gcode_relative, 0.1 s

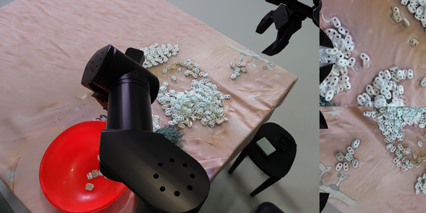R 449 -394 116, 31 27 -91, 67 -74 1, 94. L 602 54 53, 8 -23 -97, -93 -37 1, 24. Camera 265 279 722, 37 -38 -85, -73 -69 -1

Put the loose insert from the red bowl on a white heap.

T2 G91 G1 X-2.2 Y5.1 Z12.3 A0.0 B0.2 C-3.4 S24.2
